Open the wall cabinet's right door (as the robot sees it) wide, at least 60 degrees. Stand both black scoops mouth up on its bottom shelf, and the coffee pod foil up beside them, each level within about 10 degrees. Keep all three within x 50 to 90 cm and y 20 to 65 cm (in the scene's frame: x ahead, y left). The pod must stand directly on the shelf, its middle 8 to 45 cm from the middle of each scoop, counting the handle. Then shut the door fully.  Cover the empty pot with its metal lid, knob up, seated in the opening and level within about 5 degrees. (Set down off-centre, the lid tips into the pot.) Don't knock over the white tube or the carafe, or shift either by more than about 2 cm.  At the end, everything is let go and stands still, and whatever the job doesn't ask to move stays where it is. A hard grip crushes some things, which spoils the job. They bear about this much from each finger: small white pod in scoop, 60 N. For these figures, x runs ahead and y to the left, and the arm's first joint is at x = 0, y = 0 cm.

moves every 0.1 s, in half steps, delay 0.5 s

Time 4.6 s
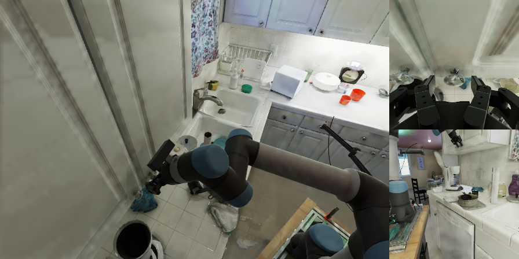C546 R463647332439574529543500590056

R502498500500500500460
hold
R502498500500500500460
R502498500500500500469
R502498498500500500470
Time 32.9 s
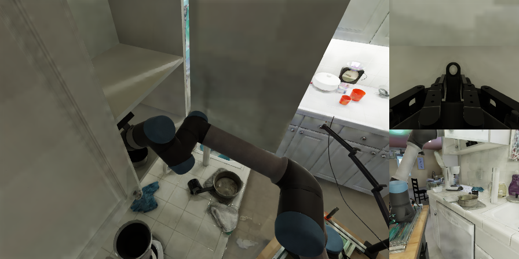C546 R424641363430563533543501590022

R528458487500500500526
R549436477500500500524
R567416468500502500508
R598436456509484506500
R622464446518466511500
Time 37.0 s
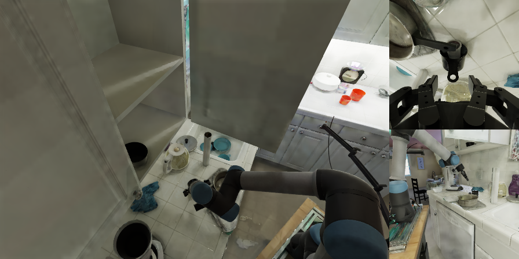C546 R499733369493584553409516462048

R494568548498502500500
R494586560
R494586560
R494580556500502502500
R494570548
R495560540
R497542529
R499528518
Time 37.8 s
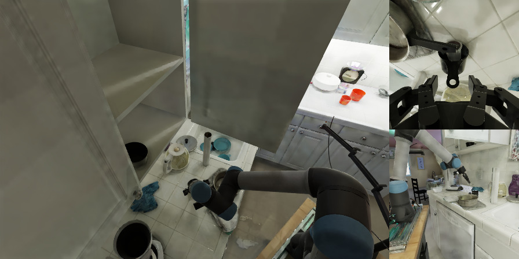C546 R498739373493584553409516462048

R500516512
R501508506
R501504504
R501502504
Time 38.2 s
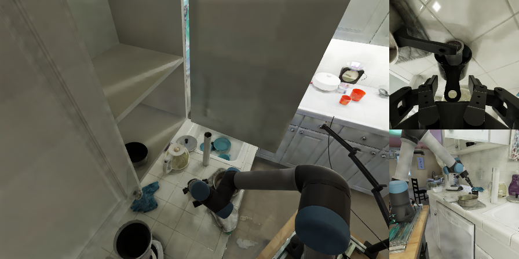C546 R498748379493584553408515463048

hold
hold
hold
hold
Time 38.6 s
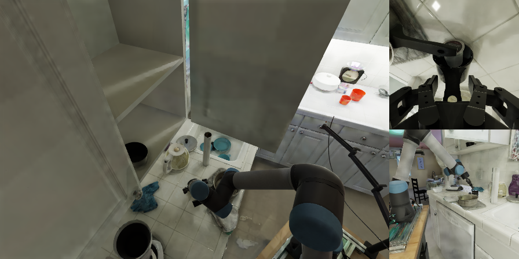C546 R497751381492584554408515463048

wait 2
R500498500500500500460
R498498500500500500460
R498498498500500500460
hold
R498498498500500500462
R498498500500500500470
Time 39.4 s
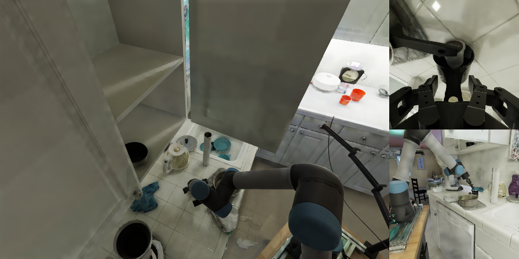C546 R498751381493584553408515463048

R498498500500500500470
R498500500500500500470
R480494512500488500490
R460488525500476500490
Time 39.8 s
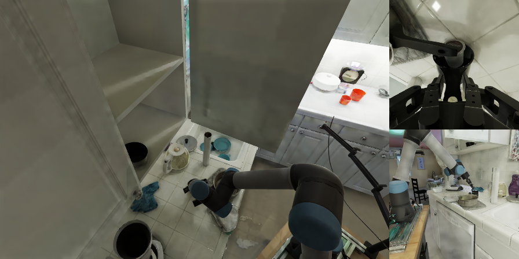C546 R498751381493584553408515463030

R430490504500470500490
R407494482500470500490
R393498460500474500490
R387500445500476500490
R398502449500478500490
R409504457498480500490
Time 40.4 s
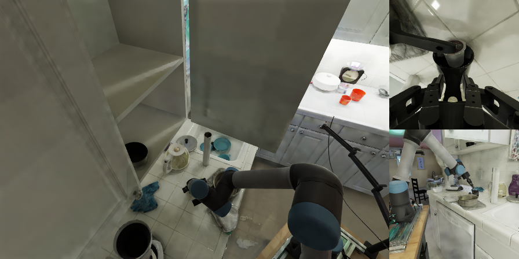C546 R495750382491584553410515460030

R419510468500480500490
R426514474502478502490
R457510475512484508490
R485506474523490514490
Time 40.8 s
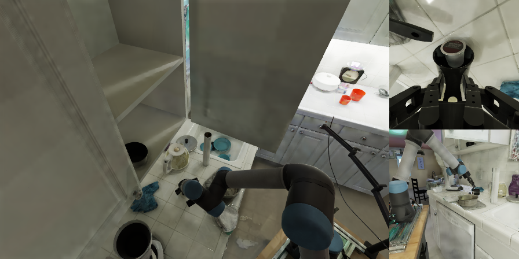C546 R483749379485584552415515450030

R508500476528496519490
R524500477530500521490
R527502479528502521490
R525504479528502519490
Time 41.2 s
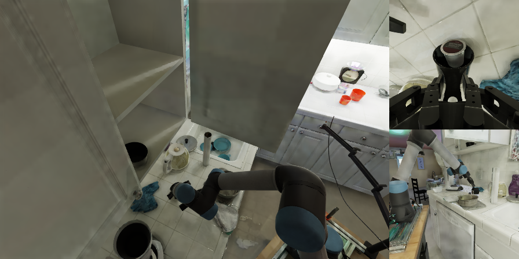C546 R473750374480584550419515443030

R523506480526500518490
R519506480526500518490
R519508480526500518490
R517510483528500519490
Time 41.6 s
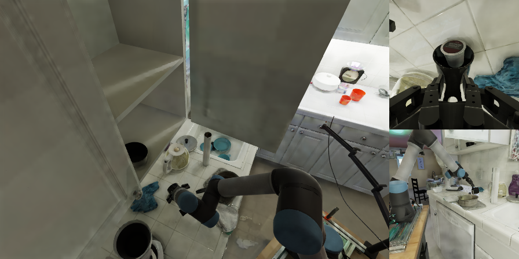C546 R472750372474578557420515442030

R501508504523500514490
R485508527516500511490
R466510551507500505490
R453512569500500500490
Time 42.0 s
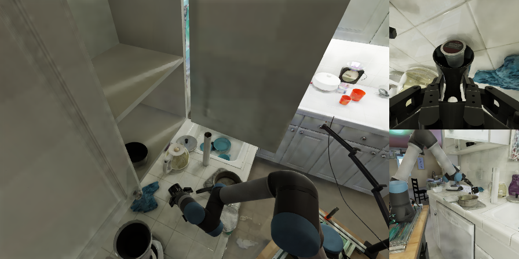C546 R474750370467567566418515444030

R455484567
R463456557
R480432534
R496414511
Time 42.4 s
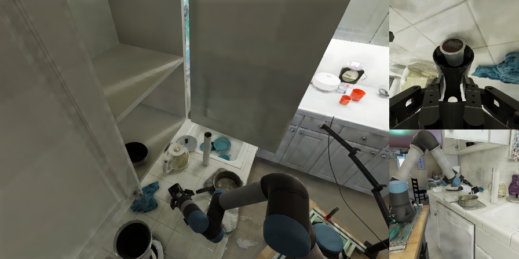C546 R474750369463558572417514445030

R502426502
R506444497
R504464499
R504478499
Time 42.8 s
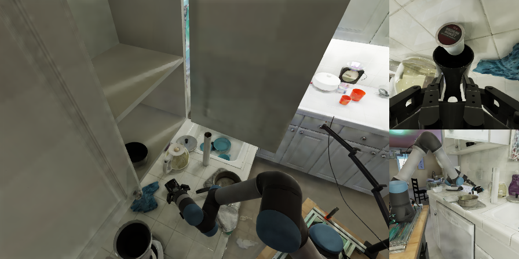C546 R469749377463559572417514445030

R502488500
R502496500
hold
R502506500
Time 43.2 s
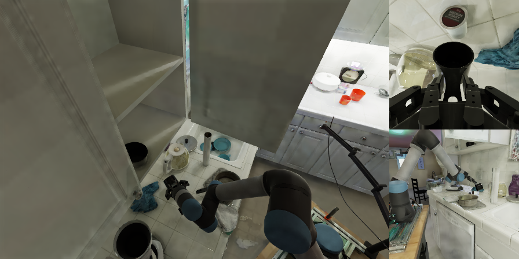C546 R469741378463559572417514445030

R500508500
R500508500
R500506500
R500508500
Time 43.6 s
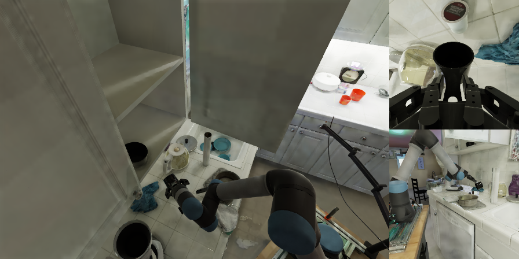C546 R469738377463559572417514445030

R500508500
R500506500
R500504500
hold
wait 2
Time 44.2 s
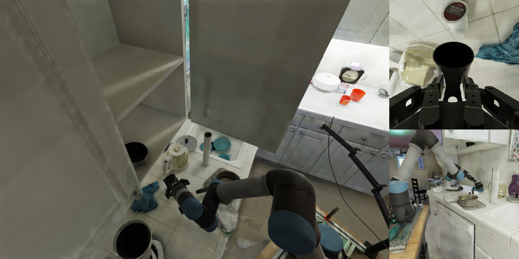C546 R469739377463559572417514445030

hold
R511468494496512513490
R524436486492522526490
R542384472486540545490
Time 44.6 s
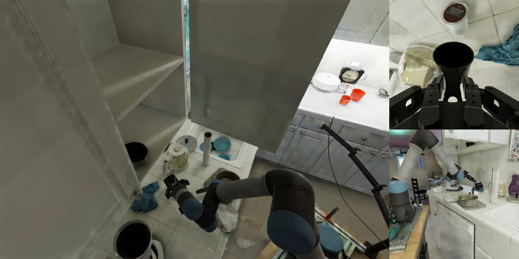C546 R469739377463559572417514445030

R556342462483554562490
R567310456479562575490
R574290450478568583490
R578280449477568589490
R582276447478568593490
R582274447476568596490
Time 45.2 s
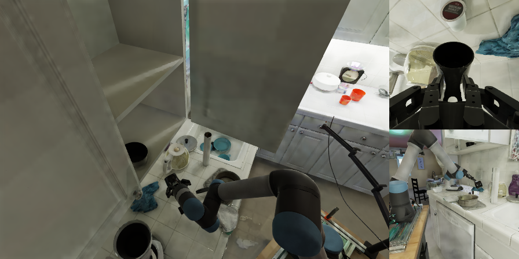C546 R471734376464558573412505452030

R582272447477566598490
R578270449477566600490
R576268450478566603490
R569264453478564607490
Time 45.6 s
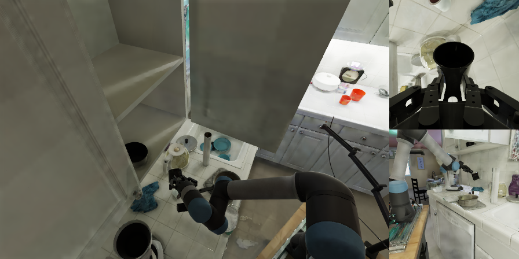C546 R479711371466553578406472478030

R565262456477564612490
R548266463476562616490
R532270472477562620490
R492288489473556623490
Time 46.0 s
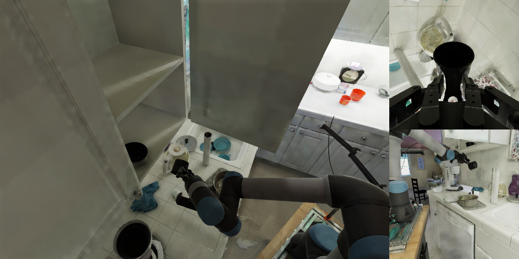C546 R489685365469548582423437508030

R456304506472552627490
R408338529464546626490
R368370548458542627490
R329416567443540624490
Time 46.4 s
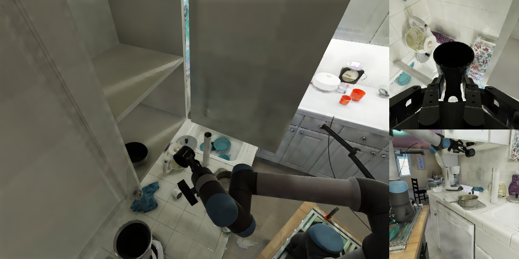C546 R495662360471544585456415529030

R303454582430540622490
R293488590419538616490
R291512594412536609490
R318524587415534594490
